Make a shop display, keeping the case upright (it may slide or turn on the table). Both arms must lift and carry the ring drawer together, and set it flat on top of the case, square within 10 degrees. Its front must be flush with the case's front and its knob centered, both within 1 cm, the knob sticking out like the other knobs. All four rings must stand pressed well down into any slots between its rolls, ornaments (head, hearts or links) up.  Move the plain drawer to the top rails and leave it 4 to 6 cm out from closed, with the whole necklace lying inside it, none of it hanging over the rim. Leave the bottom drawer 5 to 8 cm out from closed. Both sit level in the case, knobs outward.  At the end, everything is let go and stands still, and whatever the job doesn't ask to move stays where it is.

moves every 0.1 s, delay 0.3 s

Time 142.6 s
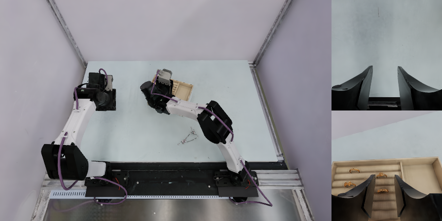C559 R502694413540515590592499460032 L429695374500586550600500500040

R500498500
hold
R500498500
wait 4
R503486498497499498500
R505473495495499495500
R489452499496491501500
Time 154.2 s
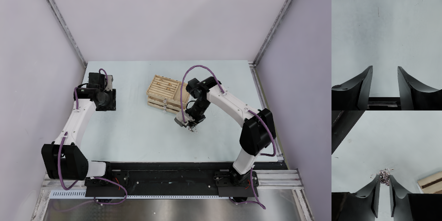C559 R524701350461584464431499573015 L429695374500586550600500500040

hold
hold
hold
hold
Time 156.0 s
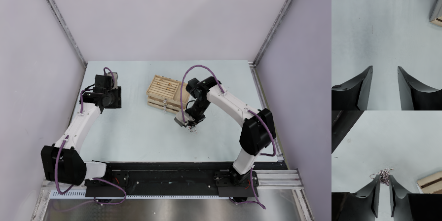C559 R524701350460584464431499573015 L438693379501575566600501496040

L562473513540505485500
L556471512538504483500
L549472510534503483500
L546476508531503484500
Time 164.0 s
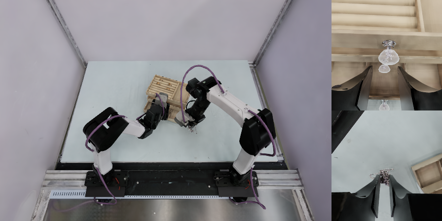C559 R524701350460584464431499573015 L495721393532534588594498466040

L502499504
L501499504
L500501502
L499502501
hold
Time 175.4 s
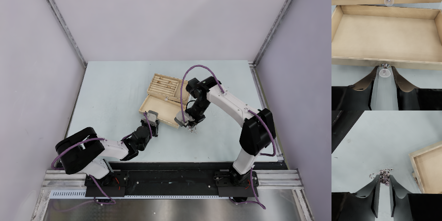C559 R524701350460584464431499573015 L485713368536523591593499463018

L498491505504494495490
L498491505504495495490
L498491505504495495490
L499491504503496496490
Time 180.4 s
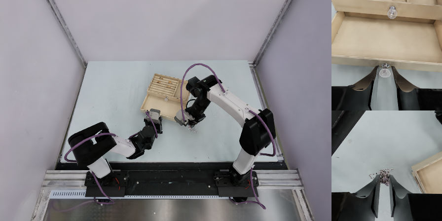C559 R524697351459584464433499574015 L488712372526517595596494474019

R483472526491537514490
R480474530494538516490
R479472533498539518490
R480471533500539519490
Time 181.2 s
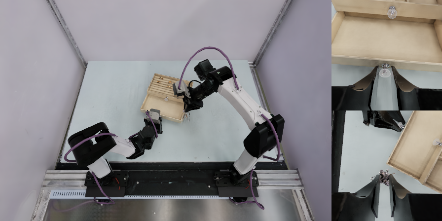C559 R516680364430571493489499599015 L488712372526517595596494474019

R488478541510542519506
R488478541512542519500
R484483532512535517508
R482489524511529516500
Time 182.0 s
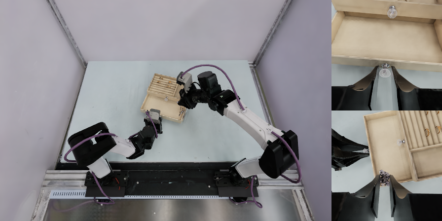C559 R511682374427554542551502586015 L488712372526517595596494474019

R495496513506506504500
R495497511505504504500
R495496510505504503500
R495495510505504503500
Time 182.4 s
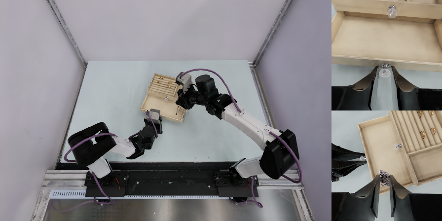C559 R509682377429550549557502582015 L488712372526517595596494474019

R495495509505503503500
R495495509505503503500
R495495508504503503500
R496495507504502502500
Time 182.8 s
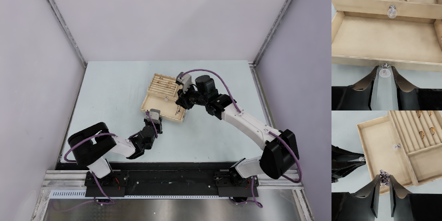C559 R509683377429550550558502581015 L488712372526517595596494474019

R497495505503501502500
R499496503
R500498501
hold
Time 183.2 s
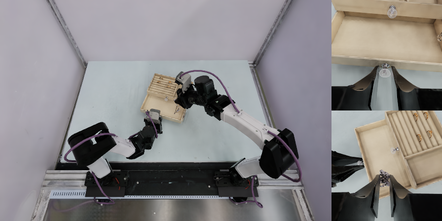C559 R508682379429547553560500580015 L488712372526517595596494474019

hold
hold
hold
hold
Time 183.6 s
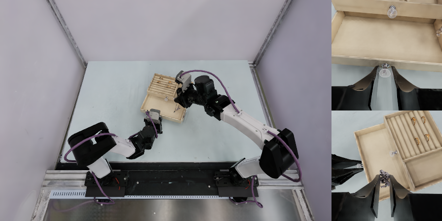C559 R508681380429546554560500580015 L488712372526517595596494474019

hold
hold
hold
hold
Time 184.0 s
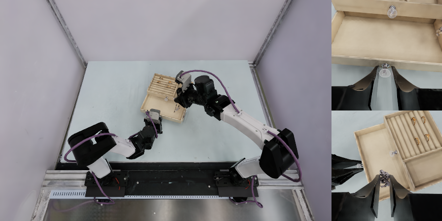C559 R508681380429546554560500580015 L488712372526517595596494474019

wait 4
R498503504501500501500
R497505508503501502500
R494513511503501502500
R491519513503501502500
R487521514503501502500
R485520514503501502500
R483516514504501503500
R480514512504501503500
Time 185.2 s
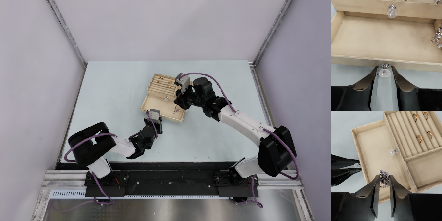C559 R507687381429547553560500580015 L488712372526517595596494474018

R479514511504502504500
R478514511503502503500
R478516510502502503500
R477515510502502503500
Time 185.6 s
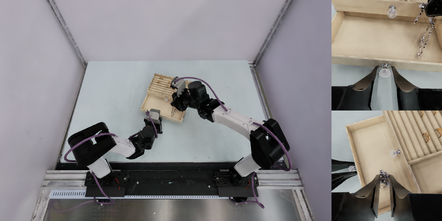C559 R503695383429547553560500580015 L488712372526517595596494474018

R477514510502502503500
R476513510503502503500
R476509509503502503500
R475505509503502503500
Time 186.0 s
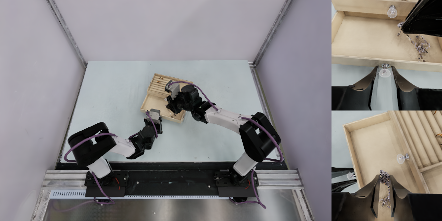C559 R497703384430548552560500580015 L488712372526517595596494474018

R478505506
R481507504500501501500
R488507503
R493507502
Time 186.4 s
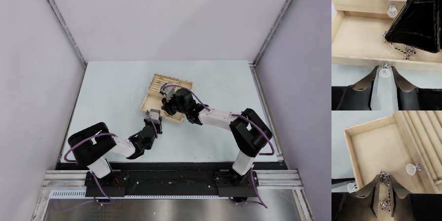C559 R491707385429546553560499580016 L488712372526517595596495474019

R496507502497501499521
R497507501497501499521
R499509499496501498516
R500504499497501498500
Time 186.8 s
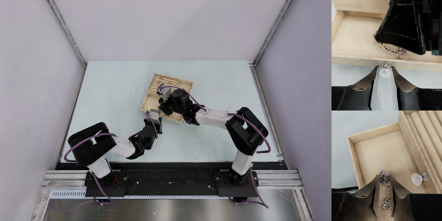C559 R488707385428544554560499580017 L488712372526517595596495474019

R500490500
R500482499499500499500
R501474498498500499500
R501467497499500499500
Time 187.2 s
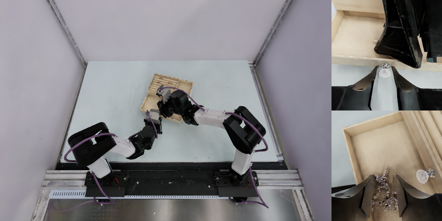C559 R488712384430549552560500580036 L488712372527517595596495474019

R500451499
R500436500504500504500
R512431499505501505500
R525435496506503505500
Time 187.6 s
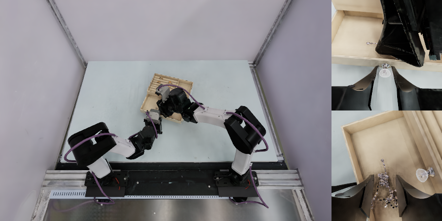C559 R489711384433554550560501580036 L488712372527517595596495474019

R549448488504505503500
R567459486503508502500
R583476482501509501500
R587489478500508500500
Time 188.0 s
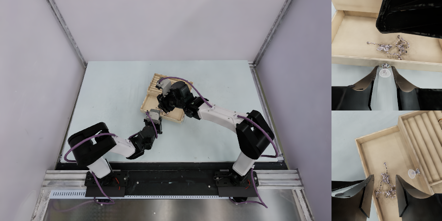C559 R490695383431551552561501579036 L488712372527517595596495474019

R583498475500506499500
R579502474500504499500
R576504478502504499500
R573505481503505500500
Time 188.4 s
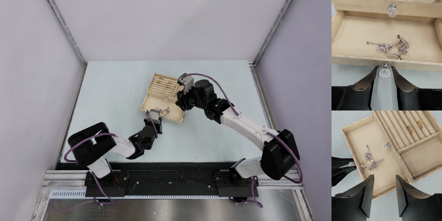C559 R515686380438548562571501571036 L488712372527517595596495474019

R559508486503504499500
R545511489502503499500
R523511491
R511511492500497499500
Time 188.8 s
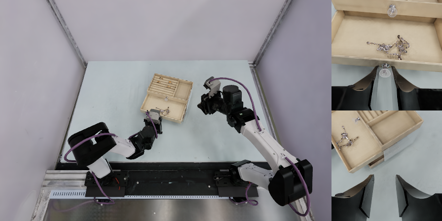C559 R541686376446547570579501561036 L488712372527517595596495474019

R502506493501496499500
R500502494502496499500
R501501495502496499500
R501501495502497500500
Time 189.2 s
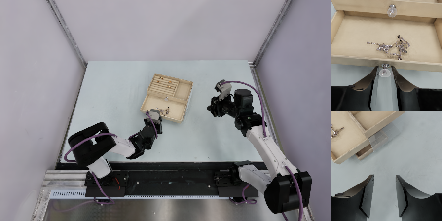C559 R549689375449547572582501557036 L488712372527517595596494474019

R501501495502497500500
R501501496502497500500
R501500497502498500500
hold
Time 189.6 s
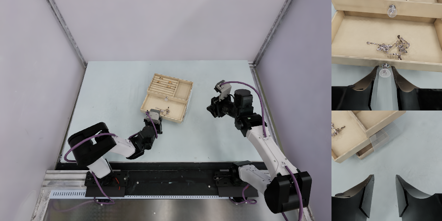C559 R549689374448548571581501558036 L488712372527517595596494474019

hold
hold
hold
R500499502
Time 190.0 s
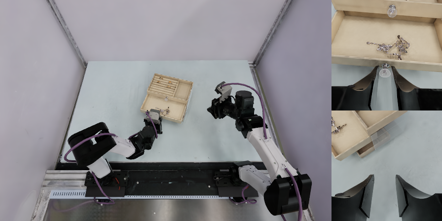C559 R550689373447547571580500560036 L488712372527517595596494474019

R500498502
R500498502
R500499501
R500498501
R500499501
R503504499497503498500
R505508497493506496500
R483506499488501491500
R460503501483495488500
R437500505479488485500
R432501507478488483500
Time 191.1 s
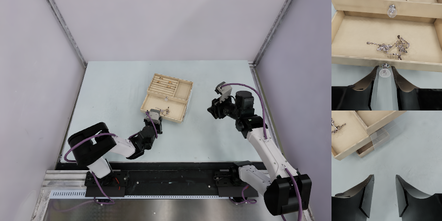C559 R550690373449548571581500559036 L488712372527517595596494474019

R434508505478489480500
R436513503478489479500
R434516506482490480500
R433518509485491481500
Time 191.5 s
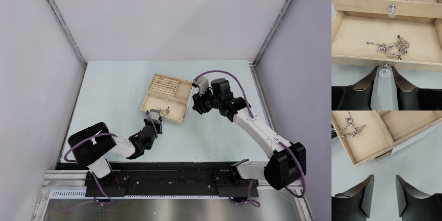C559 R529690376445565553569500572036 L488712372527517595596494474019

R434521512490493485495
R436524514493495489495
R458527507495498492500
R477528500495500493500
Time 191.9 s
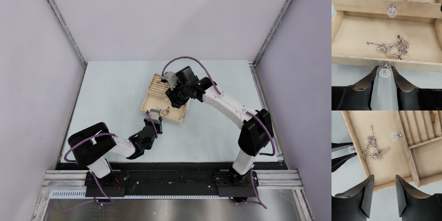C559 R503693382450579535557500582035 L488712372527517595596494474019

R495523493495502494500
R500516493497502495500
R501511495497503496500
R502510495498503496500
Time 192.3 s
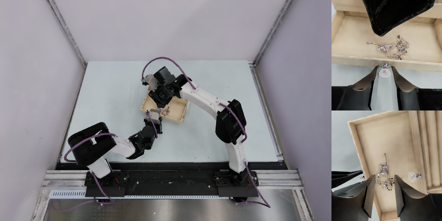C559 R488702385453584528552500586031 L488712372527517595596494474019

R502510496497503496500
R502510496497502496500
R502510496497502497500
R502509495498502497500
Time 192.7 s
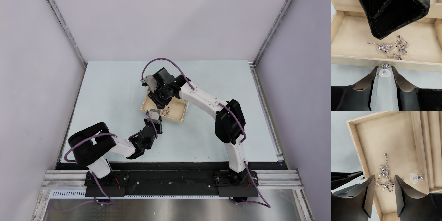C559 R488703384454584528552500585031 L488712372527517595596494474019

R502507495498502497500
R503506496498502497500
R502505496498501498500
R502504496
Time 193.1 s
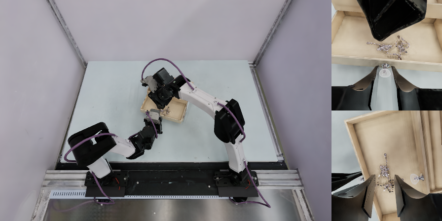C559 R488704384455585528553500585031 L488712372527517595596494474019

R502502497
R501500498
hold
hold
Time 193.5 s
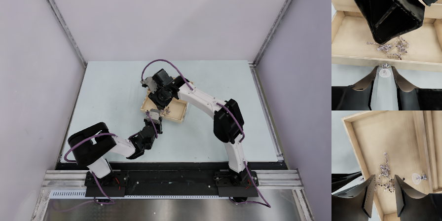C559 R488705384457586528554500584031 L488712372527517595596494474019

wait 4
R500498501
R498503503502500501500
R496508506503501502500
R497515505503501502500
R496516506503501502500
R496513506503501503500
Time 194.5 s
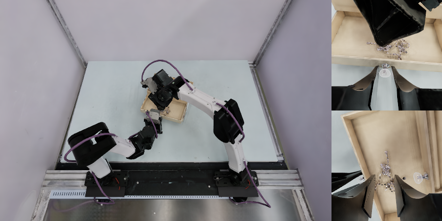C559 R489707383458587527554501584031 L488712372527517595596494474018

R496509506503501503500
R495504507503500503477
R494498507503500503477
R495498506502500503483
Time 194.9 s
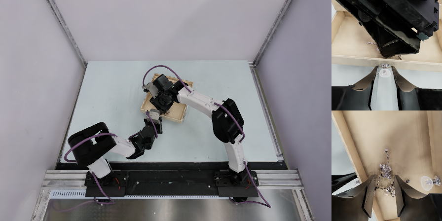C559 R490714382460588525555501584031 L488712372527517595596494474018

R496499504501500502486
R497499503501500502487
R498500502500500501487
R494499503
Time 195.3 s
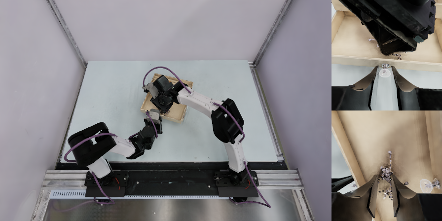C559 R490715383460588527555499583022 L488712372527517595596494474019

R490499505
R485499507
R480498509
R478497509
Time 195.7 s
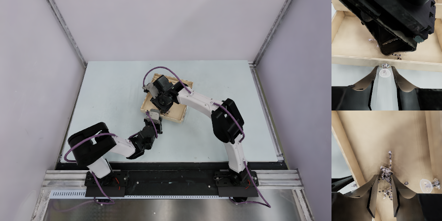C559 R490715383460587527555499583022 L488712372527517595596494474019

R478497509
R481496509500500501490
R483496508501500502490
R489496505
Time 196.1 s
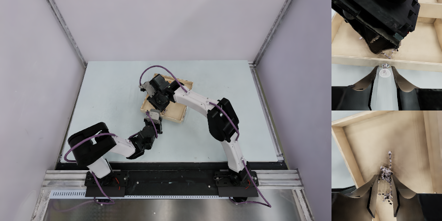C559 R485715385459587527555500584022 L488712372527517595596494474019

R493496504
R494496503
R495496503
R495496503
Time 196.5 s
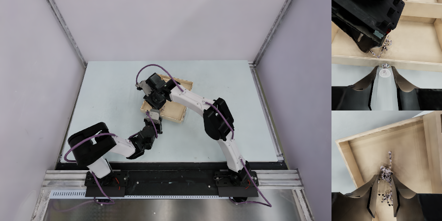C559 R481715386458587527555500584022 L488712372527517595596494474019

R498496502
R499497501
hold
hold
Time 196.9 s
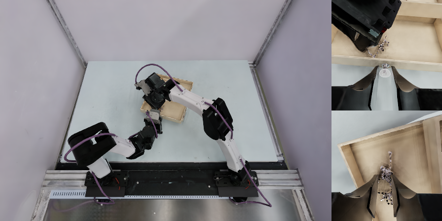C559 R480714387458586528555500584022 L488712372527517595596494474019

hold
hold
R501500500500500500514
R501500500500500500510
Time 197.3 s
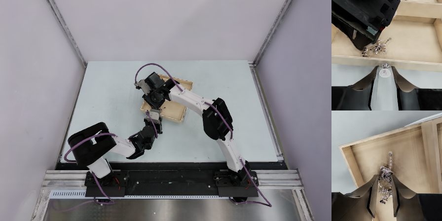C559 R479714387457586528555500584022 L488712372527517595596494474019

R503501497499500498508
R506503495497500497500
R507496494497500497500
R506487495498500497500
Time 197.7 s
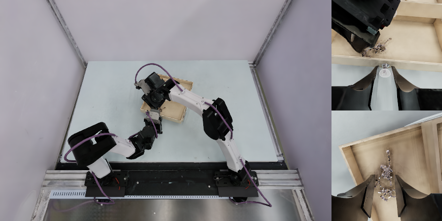C559 R480714387457586528555500584032 L488712372527517595596494474019

R504477498499500499500
R502470500501500501500
R503472501
R504475501501500501500
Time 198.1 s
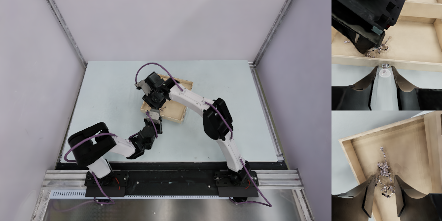C559 R481712386459588526555501584031 L488712372527517595596494474019

R504481500
R503489500
R503494499
R502493500
